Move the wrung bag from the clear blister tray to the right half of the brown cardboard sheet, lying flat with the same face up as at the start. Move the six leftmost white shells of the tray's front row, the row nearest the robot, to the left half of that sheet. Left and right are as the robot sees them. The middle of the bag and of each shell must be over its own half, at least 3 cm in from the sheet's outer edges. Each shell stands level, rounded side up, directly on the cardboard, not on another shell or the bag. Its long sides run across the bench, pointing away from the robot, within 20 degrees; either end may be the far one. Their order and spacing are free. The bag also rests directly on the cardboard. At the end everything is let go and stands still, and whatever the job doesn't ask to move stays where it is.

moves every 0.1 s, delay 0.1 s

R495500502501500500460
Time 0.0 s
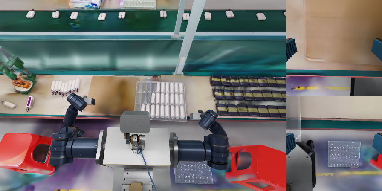C562 R599793358503596527600498499092e628770307 L382789388499595531600502498092e361770329

R491497506502501500460 L503498502
R473496514504502500473e493493522 L503498502
R455495521506502501490e484492533 L502499502
R447494526507502500500
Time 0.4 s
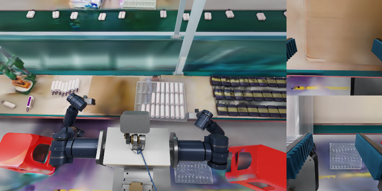C562 R591793361503595530600497498049e625770312 L382789388499595531600502498092e361770329

R441494528507502500500
R438493529507502501500
R439493529508503501500e458489533
R439492529508502500500e459485531
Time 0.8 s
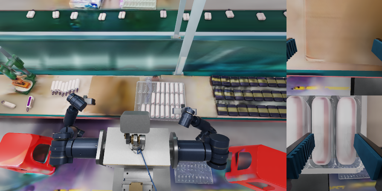C562 R566793373505592538600497493047e608768326 L382789388499595531600502498092e361770329

R440492528507502500500
R438492528508502501500
R438492528508502501500
R438492527507503500500
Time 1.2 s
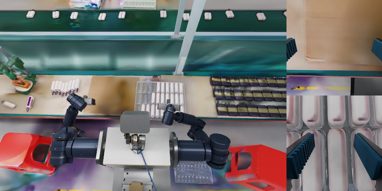C562 R540792386507588548599498490047e589763336 L382789388499595531600502498092e361770329

R438492527507503500500
R439493527507502501500
R440493527508502501500
R452498521506502501500
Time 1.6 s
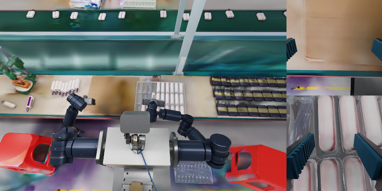C562 R514791398509582556599498486047e569755340 L382789388499595531600502498092e361770329

R465504514504501501500
R481504507
R493503503
R498500501
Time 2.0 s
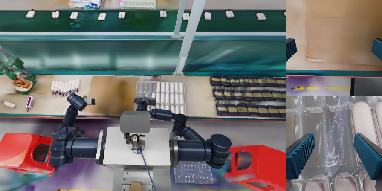C562 R502794404510579560599499485047e558750339 L382789388499595531600502498092e361770329

R499497500
R499496501
R500495501
R499495501
R499496501
R500498500
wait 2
R500502500
R500506500500501500500
R500510499
R500513499500501500500
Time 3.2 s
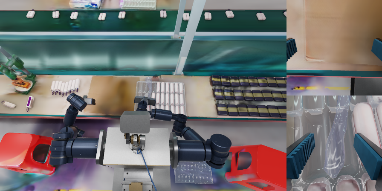C562 R501796404510579561599500484047e558751339 L382789388499595531600502498092e361770329

R500512499
R500509500
R500506500
R500503500
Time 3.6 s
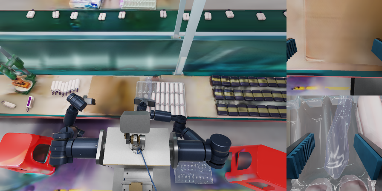C562 R501800404510579561599500483047e558752338 L382789388499595531600502498092e361770329

R500501500500500500468e500495504
R500500500500500500468e501495505
R500500501500500499486
R500500500500500500486
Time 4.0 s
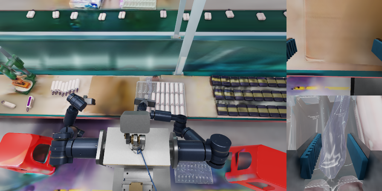C562 R502801404511579560598499483030e558751339 L382789388499595531600502498092e361770329

R500500500500500500486
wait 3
R500496500
R500493500
R500484500
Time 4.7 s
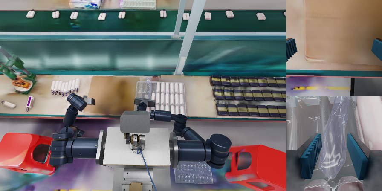C562 R502800404511579560598499482030e558751339 L382789388499595531600502498092e361770329

R500476500
R491482498500498500490
R483490496500495500490
R467496491500490500490
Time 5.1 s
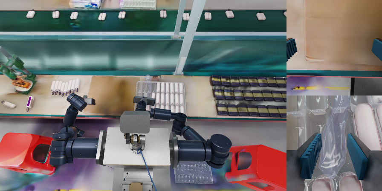C562 R499792403510579560599500484030e556748340 L382789388499595531600502498092e361770329

R453500488500486500490
R446501486500484501490
R444501485500483501490
R448502485501484500490
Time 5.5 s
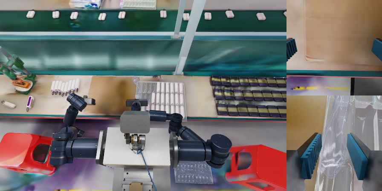C562 R479792399496579561600500506030e548744338 L382789388499595531600502498092e361770329

R453503487501486500490
R469512492500491500490
R485519496500496500490
R495522499
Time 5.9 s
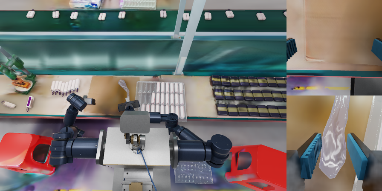C562 R461796394485579560597500524030e541739335 L382789388499595531600502498092e361770329

R499524500
R500520500
R500514500
R500507500
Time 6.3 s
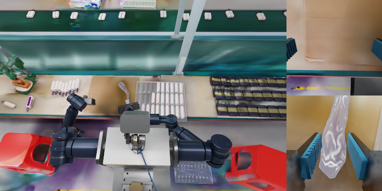C562 R461804394485579560597500525030e540740333 L382789388499595531600502498092e361770329

R500502500
hold
hold
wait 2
R500500500500500500517
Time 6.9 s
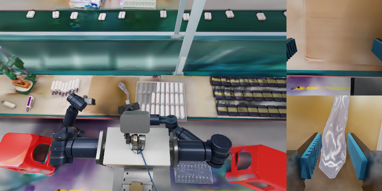C562 R461806394485579560597500525030e540741333 L382789388499595531600502498092e361770329

R500500500500500500517
R500495500500500500506
R500490499
R501479500
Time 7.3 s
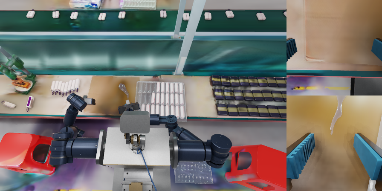C562 R461805394485579560597500525047e540740333 L382789388499595531600502498092e361770329

R501468500
R515473496492504499484
R528481492485507498484
R545485487477512497500
